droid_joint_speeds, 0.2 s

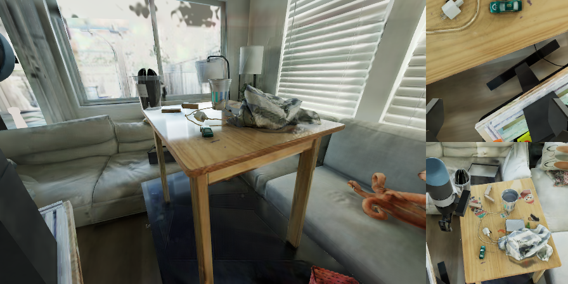R joints -203 -114 117 -92 -89 12, 342 5 305, -1 2 -100, -57 -82 -1, 85. Camera 172 -365 139, 62 68 -39, 74 -68 -1

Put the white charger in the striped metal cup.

[-0.05, 0.28, 0.21, -0.81, 0.13, -1.47, 0.22]
